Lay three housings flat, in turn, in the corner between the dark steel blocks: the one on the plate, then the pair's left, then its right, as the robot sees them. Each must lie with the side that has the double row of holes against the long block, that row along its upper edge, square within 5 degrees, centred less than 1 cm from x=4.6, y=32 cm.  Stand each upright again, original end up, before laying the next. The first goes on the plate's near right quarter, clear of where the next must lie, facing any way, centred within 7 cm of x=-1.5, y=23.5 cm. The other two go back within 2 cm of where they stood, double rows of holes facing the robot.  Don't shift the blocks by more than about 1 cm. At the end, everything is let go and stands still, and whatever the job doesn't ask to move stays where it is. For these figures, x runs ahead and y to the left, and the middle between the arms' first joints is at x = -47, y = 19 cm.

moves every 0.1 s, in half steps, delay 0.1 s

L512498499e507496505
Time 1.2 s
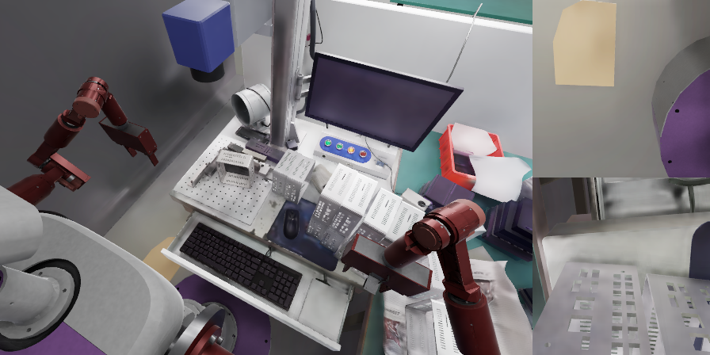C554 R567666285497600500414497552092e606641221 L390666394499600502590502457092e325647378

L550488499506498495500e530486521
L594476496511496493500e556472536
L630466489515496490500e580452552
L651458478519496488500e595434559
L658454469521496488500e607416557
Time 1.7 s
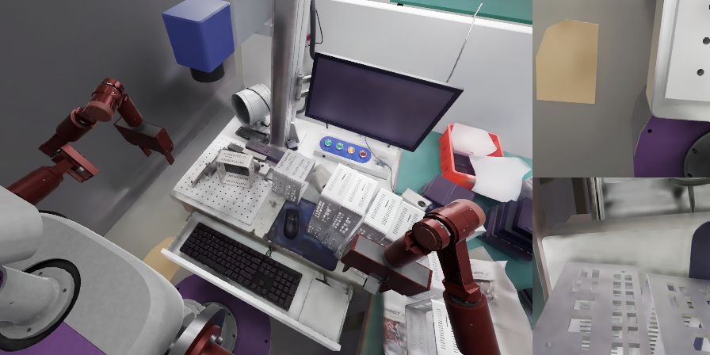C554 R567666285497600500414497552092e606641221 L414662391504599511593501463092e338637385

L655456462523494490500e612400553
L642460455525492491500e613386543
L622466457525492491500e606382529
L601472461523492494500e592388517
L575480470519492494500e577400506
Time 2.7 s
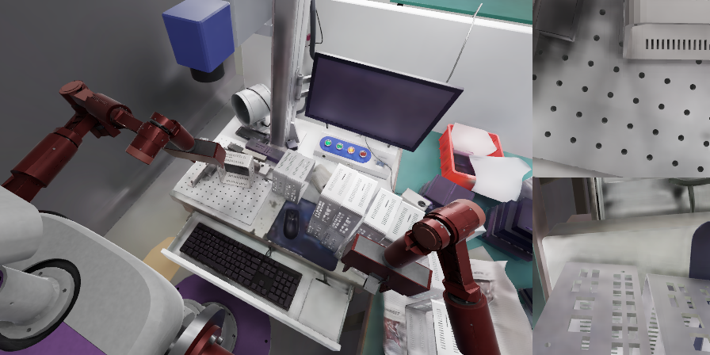C554 R567666285497600500414497552092e606641221 L455653378509592539597501475092e372601395

L506496497
L504496498
L504496498
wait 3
L500510504502500500460
L503520508504500500460
L503524508506500499472
L503524508506500499487
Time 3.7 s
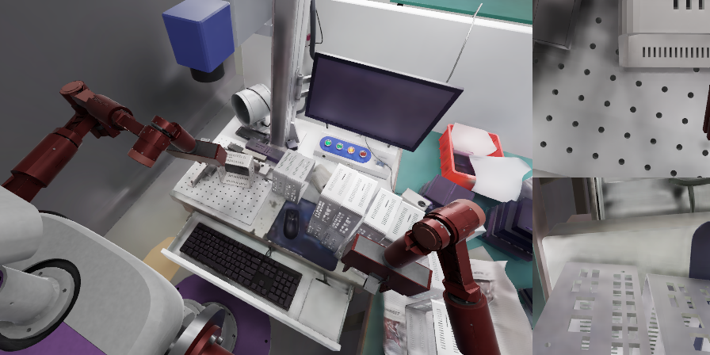C554 R567666285497600500414497552092e606641221 L456655379510590542597501475050e372603395

L503524508504500500494e498532498
L503524508504500498500e498536496
L501526506504500498500
L503524506504500500500
L503524508506500499492
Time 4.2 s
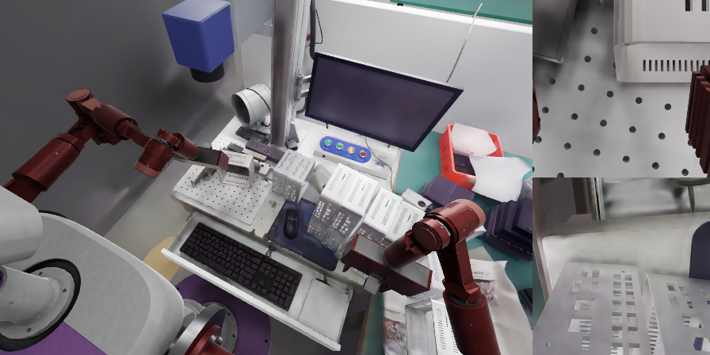C554 R567666285497600500414497552092e606641221 L456661381511588545597501475046e372609395

L503524510506500497492
L501524510506500497490e495534494
L501522512506500499492e497536494
L503524510506500499490
L503522512508500499492
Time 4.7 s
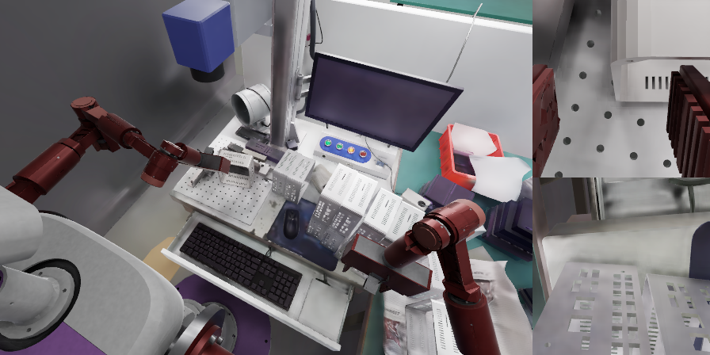C554 R567666285497600500414497552092e606641221 L457667384513585551597500475029e371614394

L503522514508500499489
L503518514508500497491e495528494
L501512508e495530494
L501514506504500500500
L503512510
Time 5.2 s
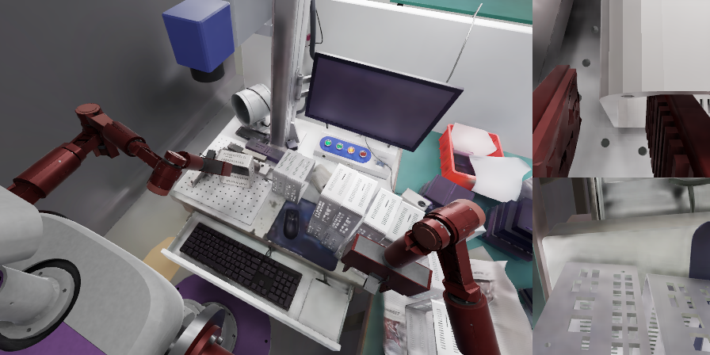C554 R567666285497600500414497552092e606641221 L458671387515582555597500474020e371619393

L501510506504500500500
L500504502502500500481
L500500500500500500481e498514496
Le498514496
hold
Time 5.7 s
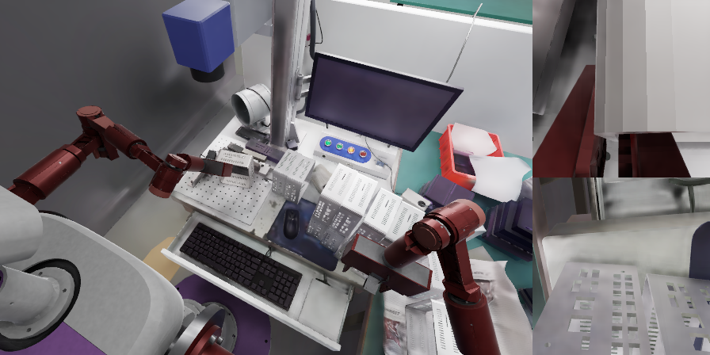C554 R567666285497600500414497552092e606641221 L458672388515581557597500474003e371620393

hold
L500494500
L500486500
L500468500
L500450500
L502466502e504502500
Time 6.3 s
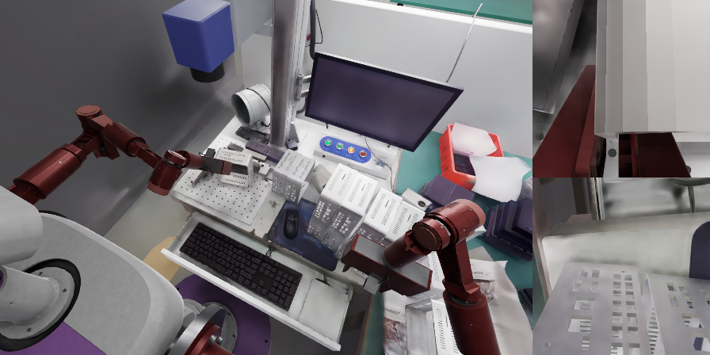C554 R567666285497600500414497552092e606641221 L458667388514582556597501475003e371620393

L502490502e500514496
hold
hold
hold
L500500496487490495498
L499502492475482489498
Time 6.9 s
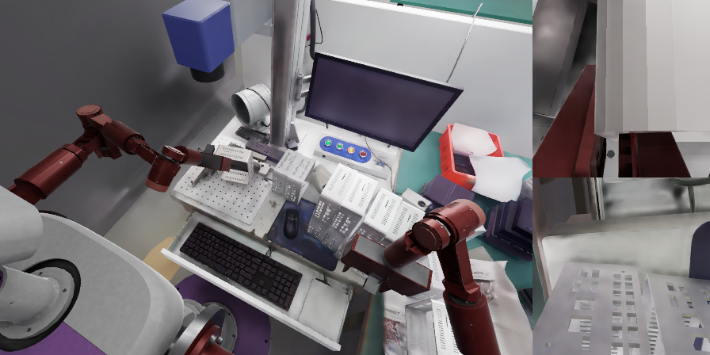C554 R567666285497600500414497552092e606641221 L458665388514583554597499477003e371621392

L499502490470478487498
L499502490471478489498
L499502492471478489498e487536491
L499502490470478487498e485538490
L499506488469478487498
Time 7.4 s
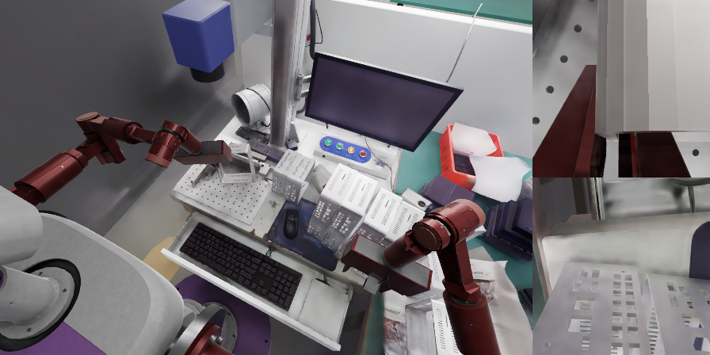C554 R567666285497600500414497552092e606641221 L458666385515593533599484500003e368627391

L499504490469478487498
L499504490470478487498
L499504488470478487498
L499506488470478487498
L499506488470478487498
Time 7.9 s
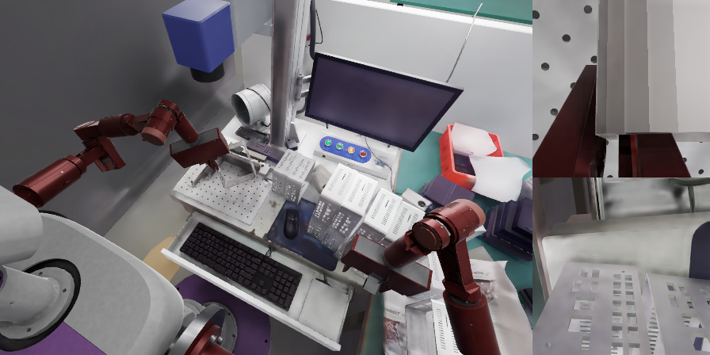C554 R567666285497600500414497552092e606641221 L458666382522597510594476526003e362634389

L499506486470478487498
L499508486470480487498
L497510486470480487498
L496510484470478487498
L496510484470478485498
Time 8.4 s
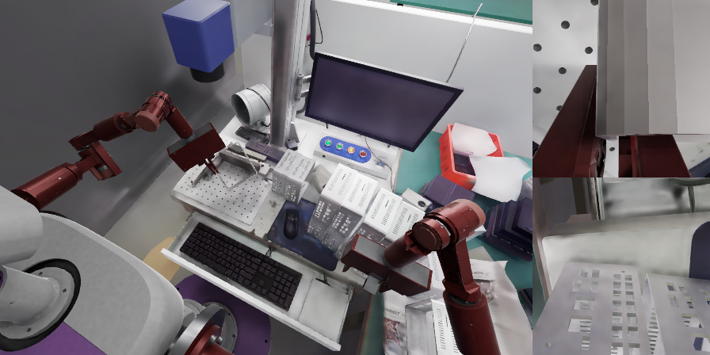C554 R567666285497600500414497552092e606641221 L458668378534594490583475551003e353643385

L496510484470480485498
L495510486470480485498
L497510486470480485498
L497512486468480485498e464548460
L497512486468480485498
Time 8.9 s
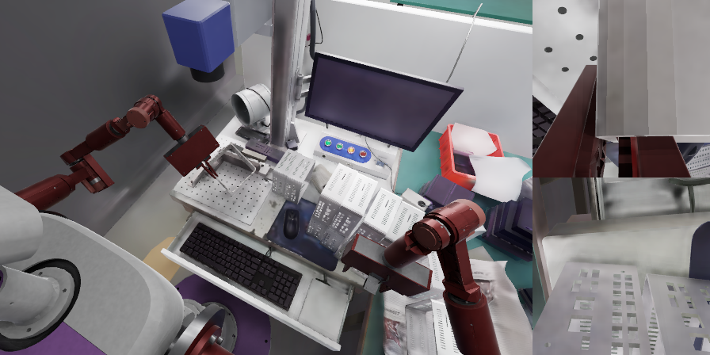C554 R567666285497600500414497552092e606641221 L457670374550582474568482572003e343653377

L497512488470480485498
L495512492470480485498
L498516498472480485498
L500520504472482485498
L501522508477486488498
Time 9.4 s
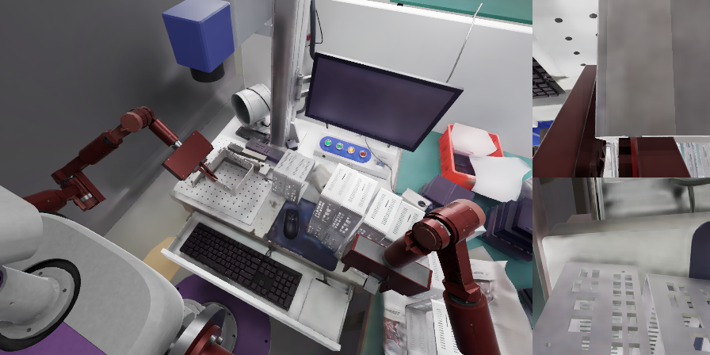C554 R567666285497600500414497552092e606641221 L457673373566566464551495586003e334663367

L499524512483490492498
L499524514489494493498
L499524512494496497498
L499514506
L498514504
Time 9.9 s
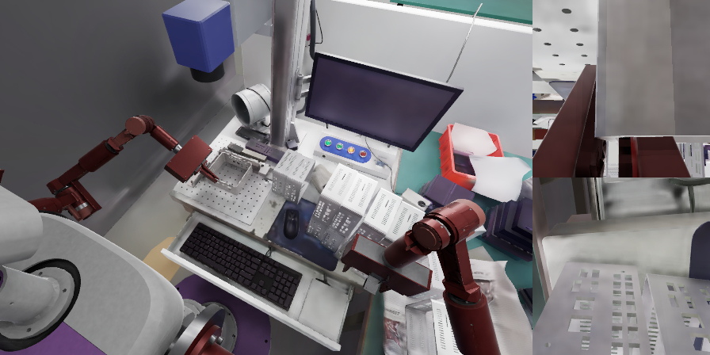C554 R567666285497600500414497552092e606641221 L457679376571560463546501589003e331667361

L497518506
L499516506
L499512506
L497512508
L497512510
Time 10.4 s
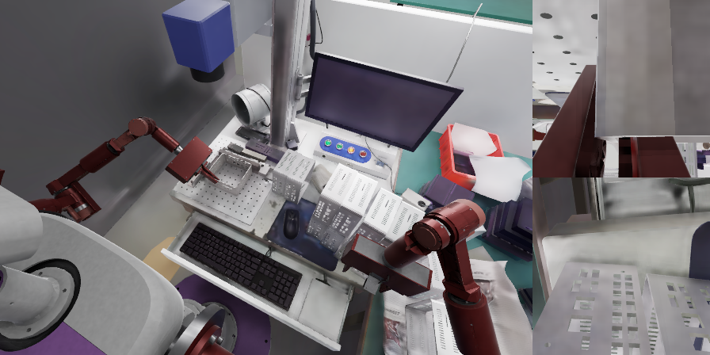C554 R567666285497600500414497552092e606641221 L456683378571560463546501589003e330668360

L497508508
L498504502500500500518
L498502500500500500518
L498502500500500500508
hold
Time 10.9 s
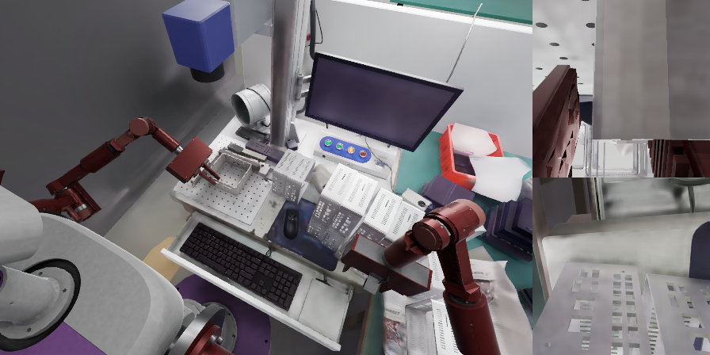C554 R567666285497600500414497552092e606641221 L456683379571559463546500589020e330668360

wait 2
L481484510
L464470520
L473480515
L492494505
hold
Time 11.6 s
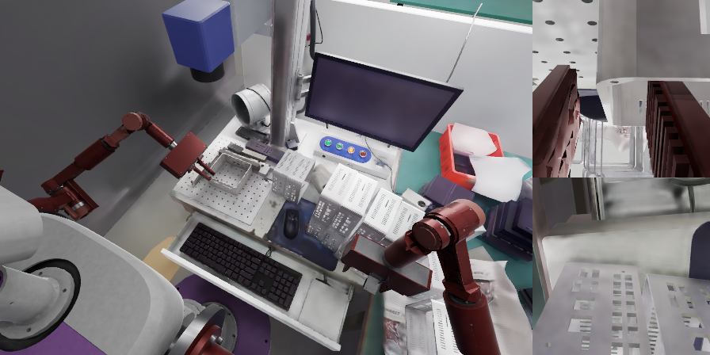C554 R567666285497600500414497552092e606641221 L451680382572559463545501589020e327667361

hold
hold
L506504495500498500500
L513506491500496500500
L517508490
L515512490
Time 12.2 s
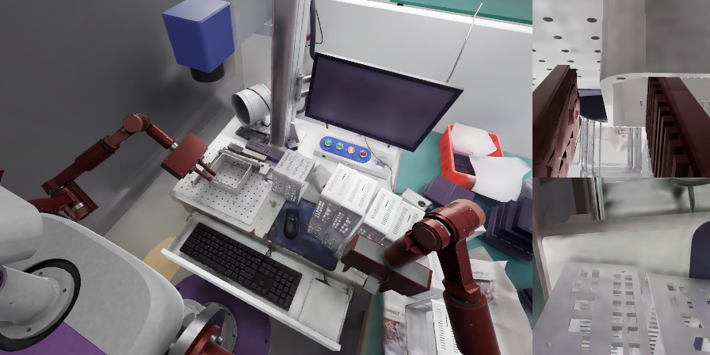C554 R567666285497600500414497552092e606641221 L453681381572559464544500590020e328667360

L513512491
L513512493
L510508495
L504504498
L502502500500498500480
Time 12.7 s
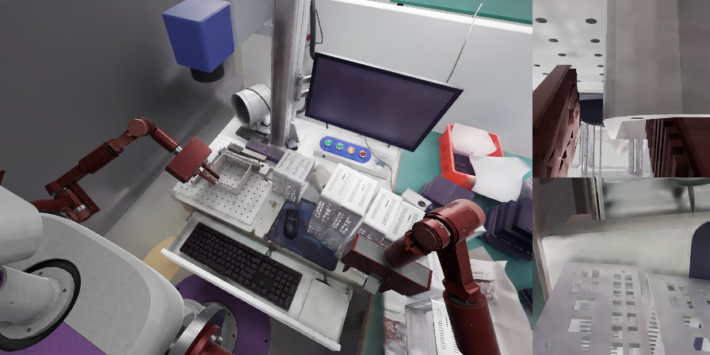C554 R567666285497600500414497552092e606641221 L456682379572559464545500590020e329668359

L500500500500498500480
hold
hold
hold
L501492494
L501484488
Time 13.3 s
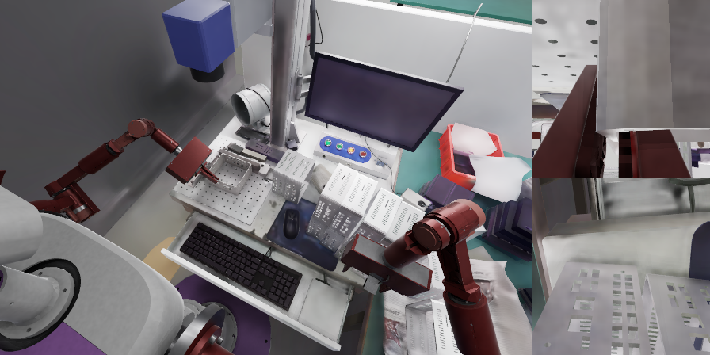C554 R567666285497600500414497552092e606641221 L456682378572559465543501590003e329668359

L501470486
L503458488
L501472494
L500490500
hold
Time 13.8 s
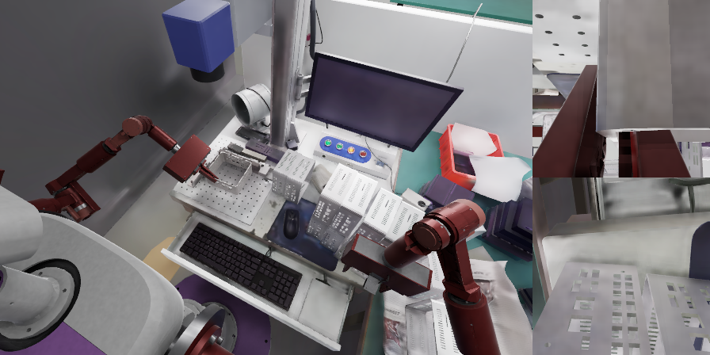C554 R567666285497600500414497552092e606641221 L457677375572559464544501590003e330667361

hold
L503492490512512495498
L504484481523522492498
L506480483527526489498
L507482489527526489498
L511484493527526489498
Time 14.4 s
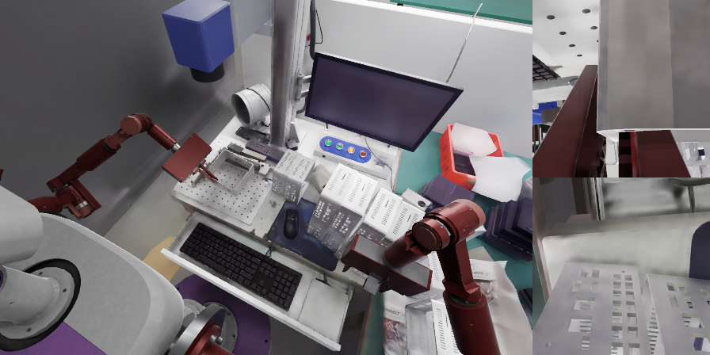C554 R567666285497600500414497552092e606641221 L457673373570561463558482579003e332666363

L514482495527526489498
L514484499527526489498
L516484500527526489498
L516486502525526489498
L517486504525526489498
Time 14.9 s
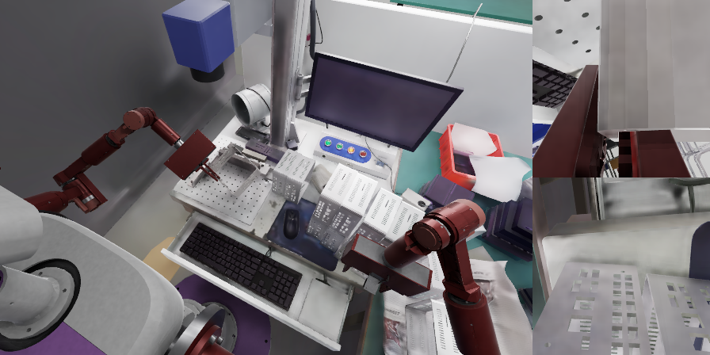C554 R567666285497600500414497552092e606641221 L461669372567563461572458555003e337663368

L517486504527526489498
L519486504527528487498
L519488504525528487498
L517488504525526489498
L517488504527526489498
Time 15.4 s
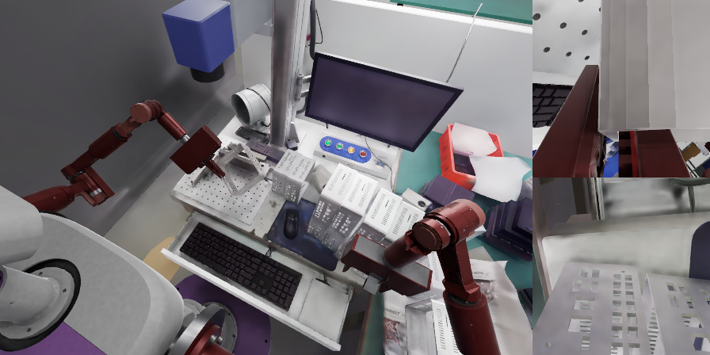C554 R567666285497600500414497552092e606641221 L465667374564566460577440523003e344660372

L519488504527526489498
L519490504525526489498
L518490502525528489498
L516492502525528489498
L516492502525526487498
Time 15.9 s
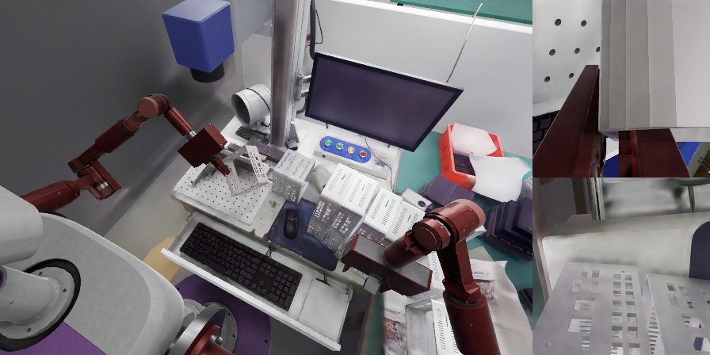C554 R567666285497600500414497552092e606641221 L470665375560569460571431488003e350656376

L516492502525526487498
L516492502525528489498
L518492502525528489498
L518492500525526489498
L516494500525526489498
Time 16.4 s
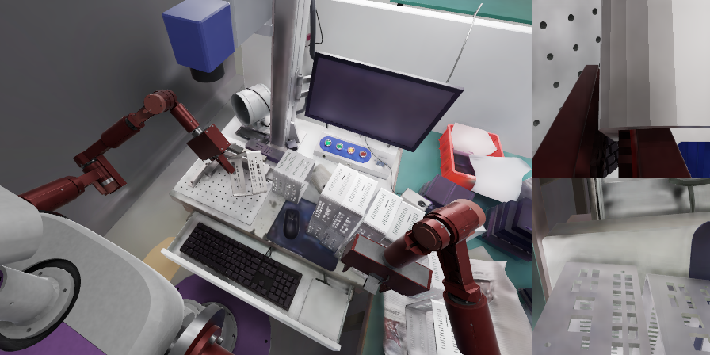C554 R567666285497600500414497552092e606641221 L474663375558572461556431455003e356653379

L516494500525528489498
L516494500523528490498
L516494500523528490498
L516496500525528489498
L516496500525526489498
